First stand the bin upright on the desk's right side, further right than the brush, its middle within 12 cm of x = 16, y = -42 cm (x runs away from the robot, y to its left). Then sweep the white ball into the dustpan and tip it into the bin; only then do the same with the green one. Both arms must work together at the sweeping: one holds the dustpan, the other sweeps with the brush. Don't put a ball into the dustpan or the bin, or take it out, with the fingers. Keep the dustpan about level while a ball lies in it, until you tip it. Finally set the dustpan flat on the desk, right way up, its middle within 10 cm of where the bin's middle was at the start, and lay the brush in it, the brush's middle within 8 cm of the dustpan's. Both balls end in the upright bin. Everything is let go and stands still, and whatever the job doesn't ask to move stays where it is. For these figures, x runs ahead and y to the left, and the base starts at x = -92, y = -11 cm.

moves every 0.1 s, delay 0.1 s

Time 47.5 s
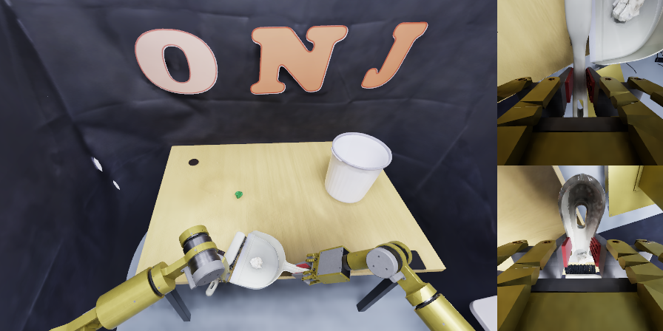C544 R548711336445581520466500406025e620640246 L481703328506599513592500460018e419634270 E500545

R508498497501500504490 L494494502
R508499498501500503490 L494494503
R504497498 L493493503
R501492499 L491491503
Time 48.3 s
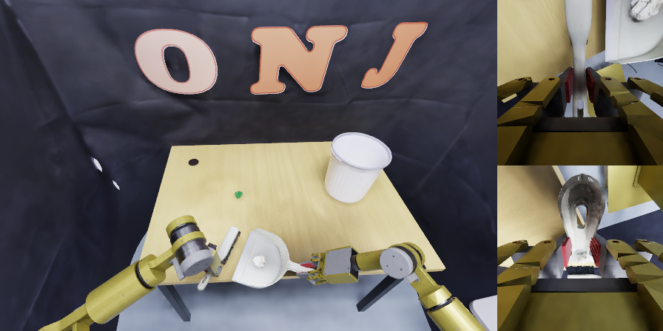C544 R551706335441578521466499406025e623639244 L474697330506599513592500461018e416634271 E500545

R500494500 L495495503
hold
hold
hold
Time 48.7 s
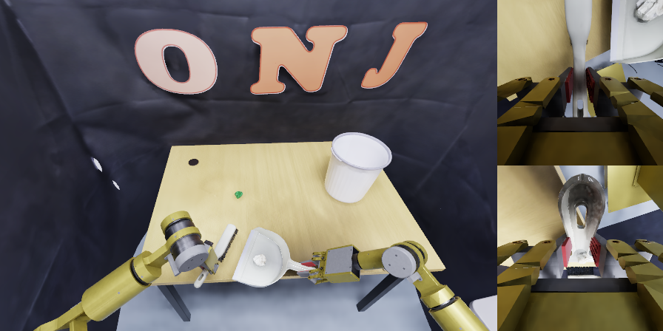C544 R551705335441578521466499406025e623639244 L473695331506599513592500461018e415634272 E500545

R502499504e501499504
R507496512500499499490e505497515
R513489524499497498490e509494531
R519481536498497498490e512489546
R526470547499497498490e515482555
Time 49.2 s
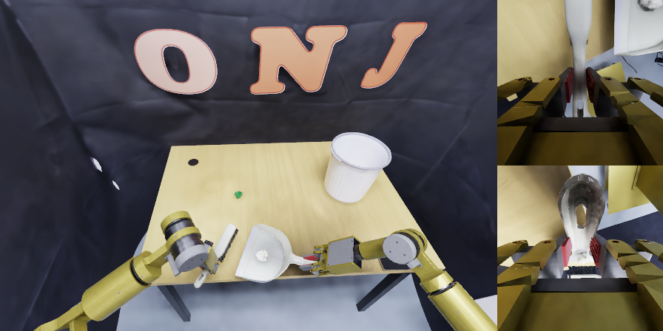C544 R554701342442579518469498405025e626637254 L473695331506599513592500461018e415634272 E500545

R531459553499497498490e517475560
R534446557e519466563
R535432557500498500490e520458561
R535423552500498502490e519452558
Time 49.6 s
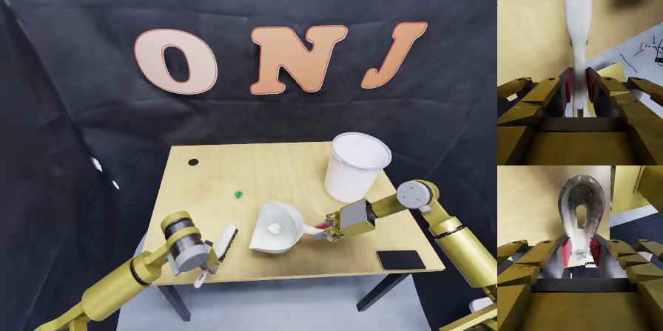C544 R565686360443581514472497404025e632628275 L473695331506599513592500461018e415634272 E500545

R533414548501499503490e519448550
R530413538502499504490e518448542
R524416530503499505490e516451532
R520427521502500504490e513457524
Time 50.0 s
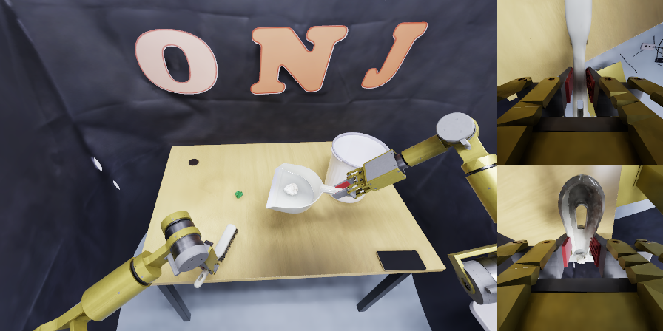C544 R579649380438578512475496403025e640605298 L473695331506599513592500461018e415634272 E500545

R514442513502500503490e509467516
R508466507e505480509
R504487503e502492503
R501497501
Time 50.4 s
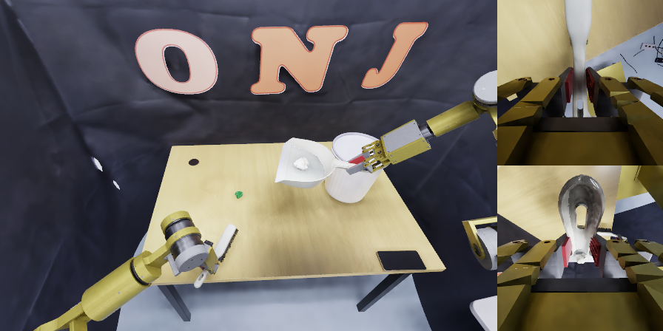C544 R584629385436575514476497403025e643593304 L473695331506599513592500461018e415634272 E500545

hold
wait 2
R507500502e502497500
R529498509500503498490e509489501
R557494517500507496490e517478501
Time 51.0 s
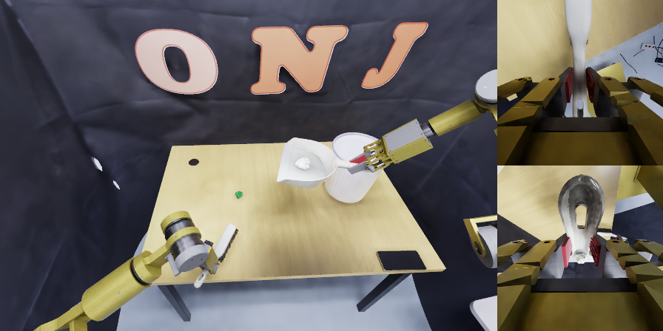C544 R587629386436576514475496403025e645591305 L473695331506599513592500461018e415634272 E500545

R582489520500511494490e523468500
R599483516500513494490e528461497
R609477508500514496490e530456493
R609474497499516498490e530455489
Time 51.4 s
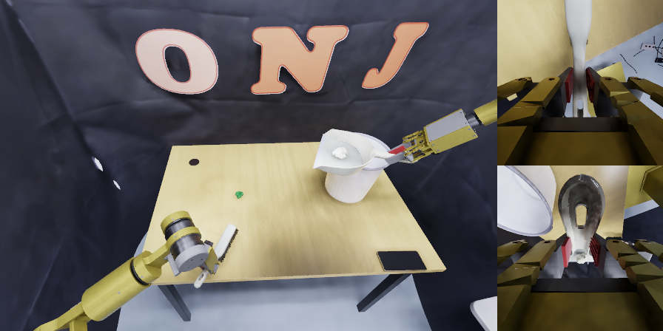C544 R623624393445580523460499408025e654578304 L473695331506599513592500461018e415634272 E500545

R601473486499515500490e528458484
R589475478500513501490e525462482
R571480475501512502490e521471481 Le498497497
R550485477501509503490e516478483 Le497493497
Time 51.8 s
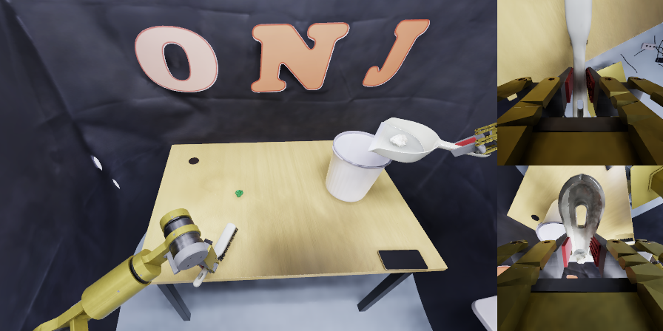C544 R656616384451581533443498418025e659563295 L468696329506599513591500459018e410637271 E500545

R529492486500505502490e509483490 L499497499e497492497
R511497495e503490497 L499497499e498492497
R501498499 L500499500e498492497
Le497492497
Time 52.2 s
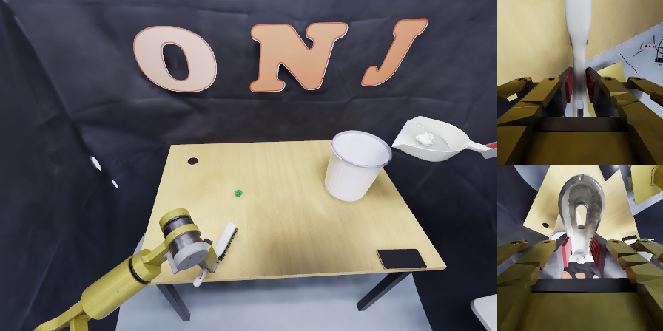C544 R671611377452580537435497424025e664556290 L468696329506599513591500459018e410637271 E500545

Le497492497
Le497492497
Le497492497
B505500500
B509499500
B514498500
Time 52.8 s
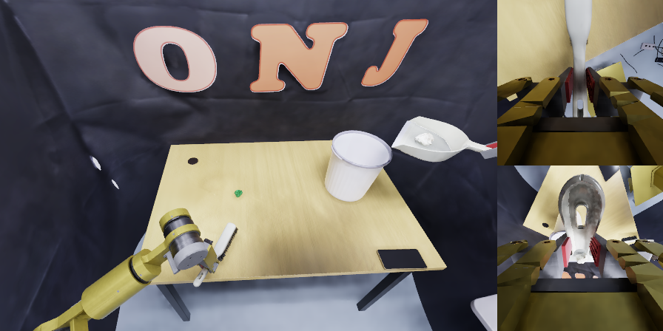C544 R671611377452580537436497423025e664557291 L468696329506599513591500459018e410637272 E500545

B518497500
B519497500
B519496500
B519496501
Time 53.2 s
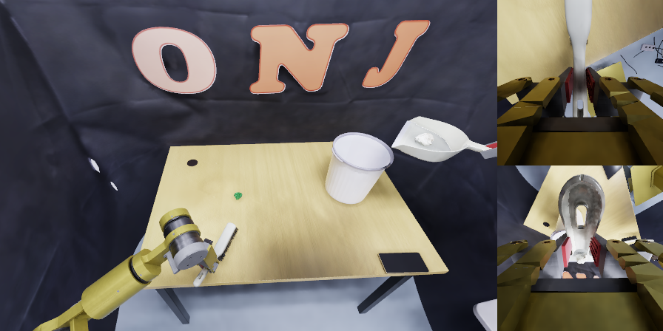C544 R670611378452580537436497424025e662556291 L467695331506599513591500459018e409636273 E500545

B519496501
B519496500
B519496500
B519496500
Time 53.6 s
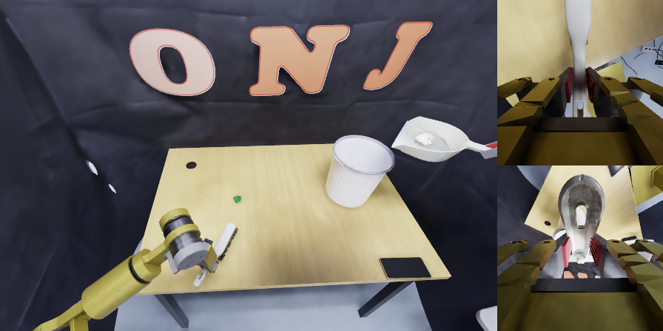C544 R669613378452580536437497422025e663558291 L467697328506599513592500461018e410638269 E500545

B519495500
B519495501
B519495500
B519496500
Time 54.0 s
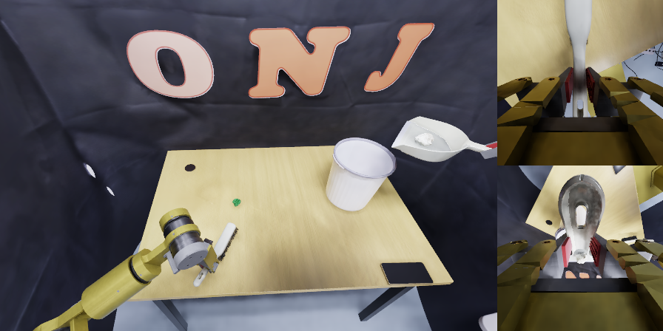C545 R668614375453580537435497424025e661559289 L465698329506599513591500459018e407639271 E500545

B519496500
B519496500
B519496501
B519496501
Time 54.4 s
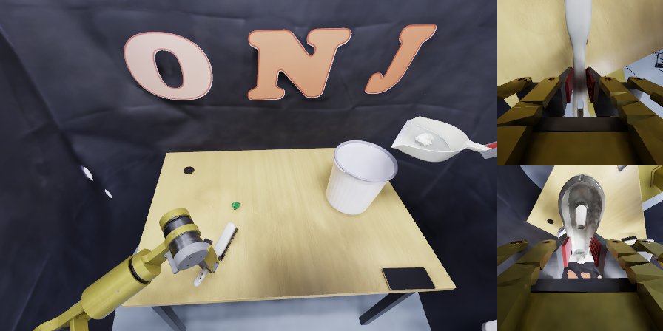C544 R671613379452580537436497423025e664558292 L468697331506599513591500460018e410638273 E500545

B519496500
B518496500
B518495500
B518495500
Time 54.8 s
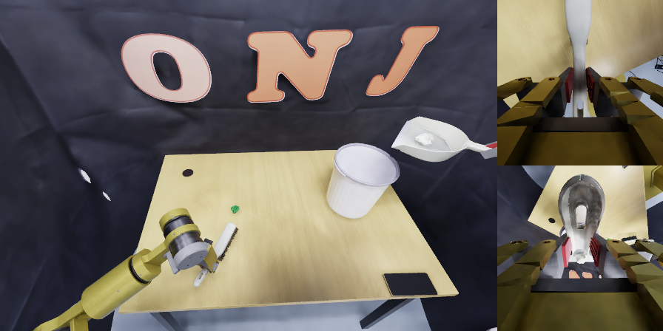C544 R669607380452580537436497423025e662552293 L466691332506599513591500460018e409632274 E500545

B519495500
B519496500
B519496500
B519496500
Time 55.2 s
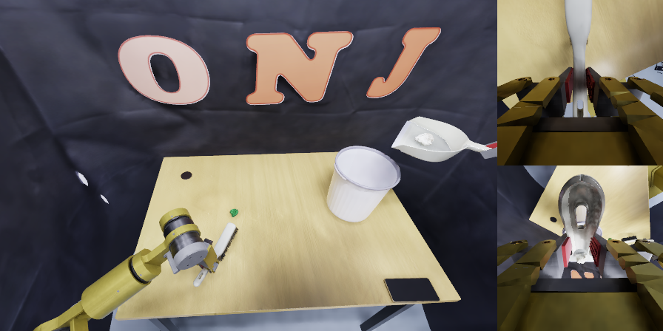C545 R670615376453580537435497424025e662560290 L467699330506599513591500459018e409640272 E500545

B519496501
B519496500
B519496500
B519496500
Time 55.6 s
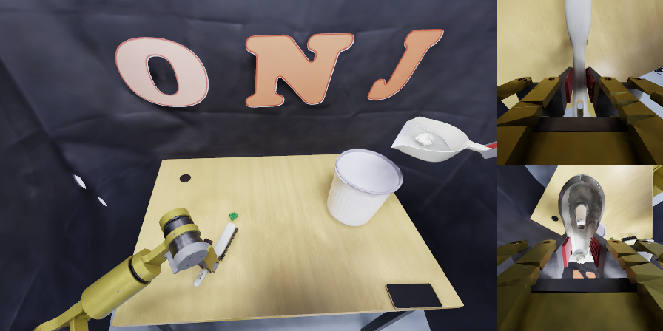C544 R670611379452580537436497424025e662556292 L467695331506599513591500459018e409636273 E500545

B519495500
B519495500
B519495501
B519496501
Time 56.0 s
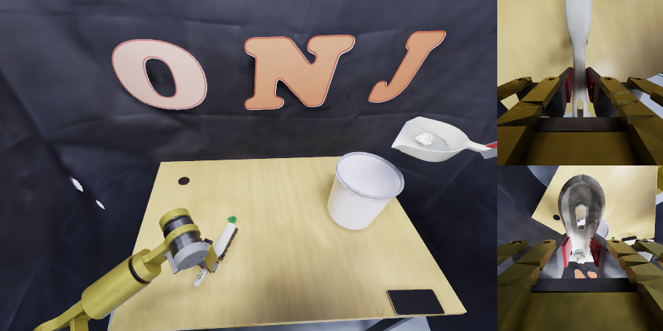C545 R669612382452580536436497423025e663557295 L467696332506599513592500460018e410637274 E500545

B519496500
B519496500
B519496500
B519496500
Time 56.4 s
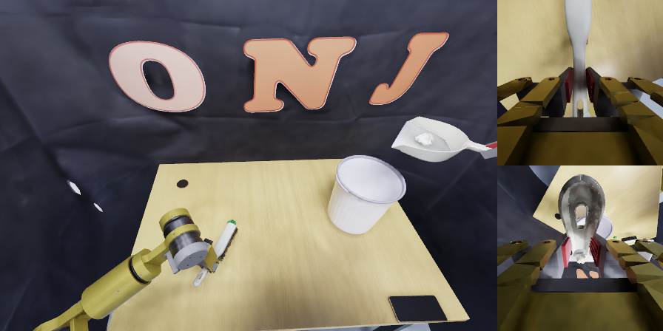C544 R670611380452580537436497423025e663556293 L467695332506599513591500460018e410636274 E500545

B514496500
B509497500
hold
hold
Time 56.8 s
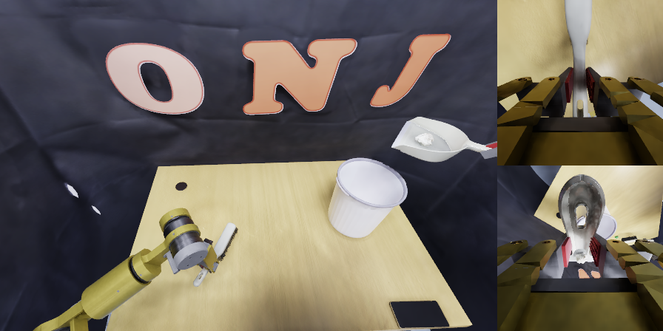C545 R670611378452580536436497423025e663556291 L467695329506599513592500460018e410636271 E500545

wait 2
R495505500498498498490e496499504
R484514499492493491490e486497516
R471521499485487481490e472494529
R466516501483482473490e459490537
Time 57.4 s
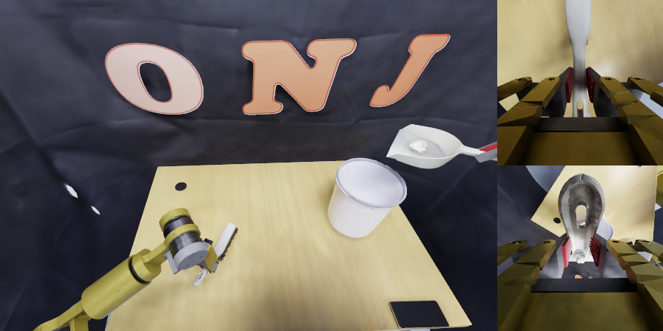C545 R667614377455584530439496421025e661556294 L467695329506599513592500460018e410636271 E500545

R469503505484481467490e449486539
R473485511487482464490e443482537
R477470516491484465490e444480530
R480465517496488471490e453483521
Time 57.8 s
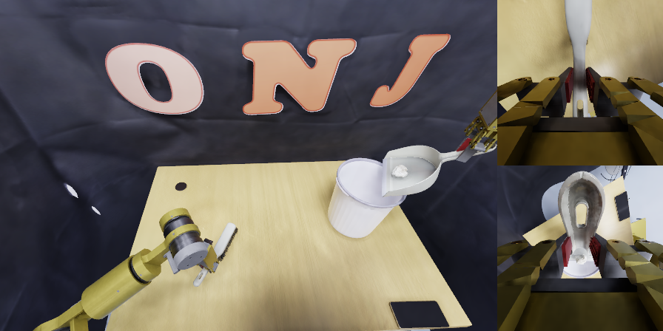C545 R656616379496600500460499408025e641551309 L467695329506599513592500460018e410636271 E500545

R486474512499493482490e472492511
R494490506500497493490e489497504
R499498501
hold
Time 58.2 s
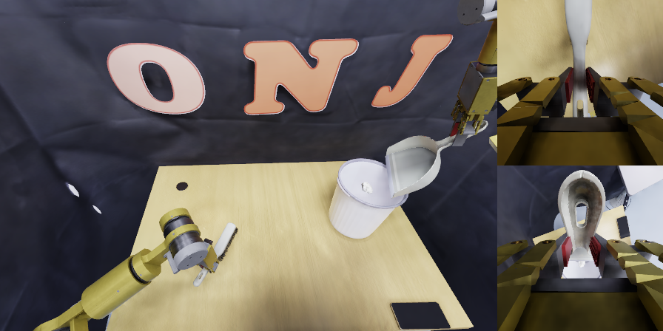C545 R649605384524597498472505404025e628546315 L467695329506599513592500460018e410636271 E500545

hold
hold
hold
hold
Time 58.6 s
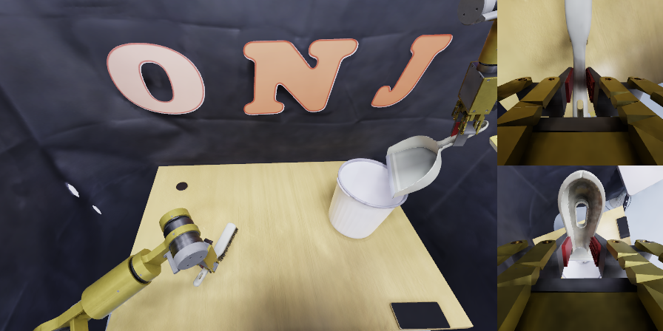C545 R649605384524597498472505404025e628546315 L467695329506599513592500460018e410636271 E500545

hold
hold
R484503511503497503490e497504502
R443506535509490510490e487512506
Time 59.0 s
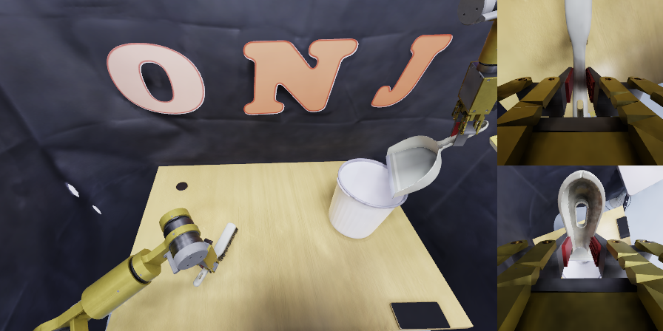C545 R649605384524597499473506404025e627547315 L467695329506599513592500460018e410636271 E500545

R400505555516484517490e476521509
R374497559519482522490e470527510
R383489546517485521490e470526507
R421488526511490515490e480519504
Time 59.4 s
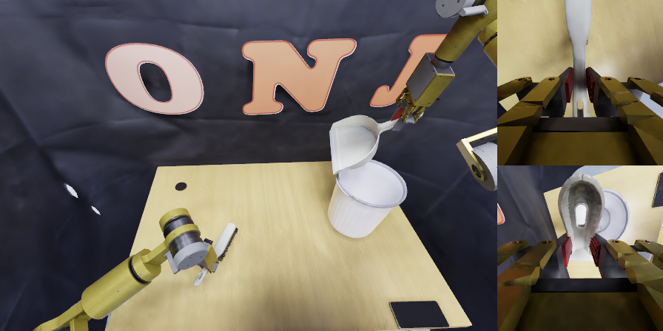C545 R608605406497597524490523403025e619554318 L467695329506599513592500460018e410636271 E500545

R468495508505496506490e493510501
R493500501
hold
hold
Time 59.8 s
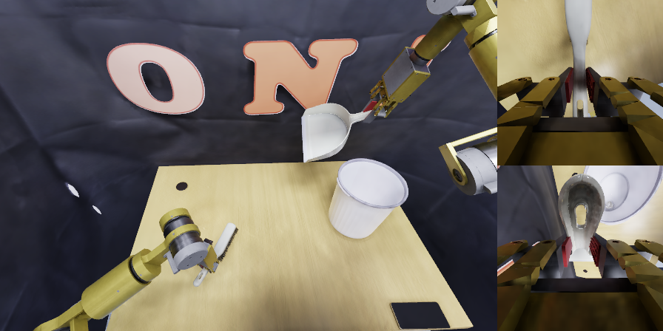C545 R593602410486594531493530405025e614558319 L467695329506599513592500460018e410636271 E500545

hold
L497503509501501500490e495499504
L489510533503502499490e485495514
L477515559505502498490e473490525
L466512575507501498490e467485530
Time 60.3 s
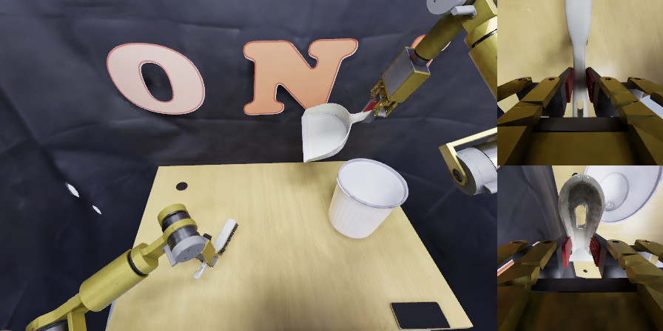C545 R593602410486594531493530405025e614558319 L466697335507599515591500458018e407635273 E500545

L463505573507500498490e469484527
L473500550505499498490e479488518
L488499521e490495507
L497500504
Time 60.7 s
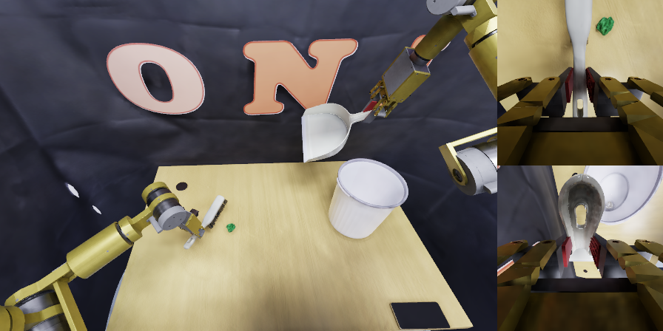C545 R593602410486594531493530405025e614558319 L453700363511596524591500458018e396629284 E500545

hold
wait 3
R498505500e499502500
R491518501499499502490e497512500
R481535501499499503490e494525500
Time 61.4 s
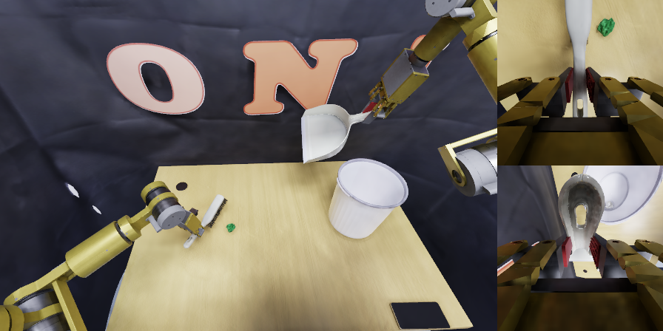C545 R592604410485594530493530405025e614561319 L453700363511596524591500458018e395629284 E500545

R472551498498499504490e492540498
R463566494498498506490e489551495
R457576489497499508490e488560489
R453583481496499509490e486565482
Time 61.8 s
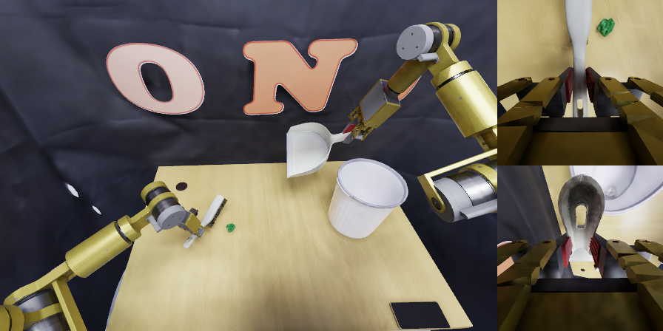C545 R580627409478593528493527404025e611578317 L453700363511596524591500458018e395629284 E500545

R450587472496500510490e485570474
R450587464496502512490e484573465
R451584457495504513490e484570457
R455578451495506513490e484564450
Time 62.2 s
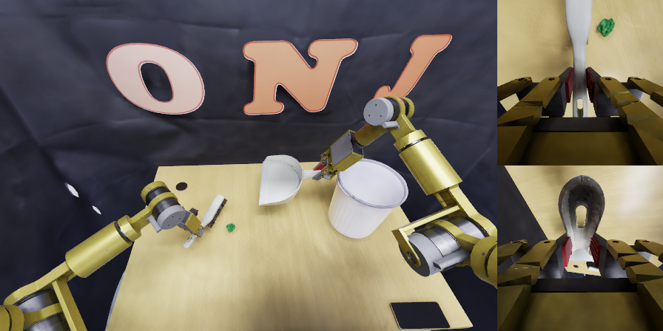C545 R559662397464590524487521403025e605606305 L453700363511596524591500458018e395629284 E500545

R461571448495507512490e484559445
R467562447494508512490e484550442
R474553448494509511490e484541442
R481545451495510509490e486534443
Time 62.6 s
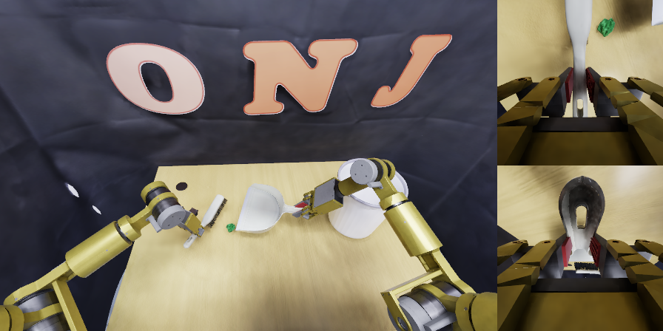C545 R544690376451584522474510404025e598628283 L453700363511596524591500458018e395629284 E500545

R486536457496510508490e489526448
R491528463496508506490e491518457
R495520473497506504490e493511469
R498512484498503502490e496506482
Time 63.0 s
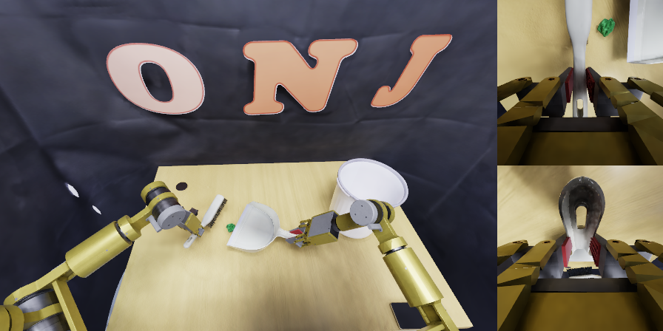C545 R539704360445580524461501408025e594638264 L453700363511596524591500458018e395629284 E500545

R499504494e498502494
hold
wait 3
R501504500499500498490 L501506500499500501490
R501507500499500497490 L502511499498500501490
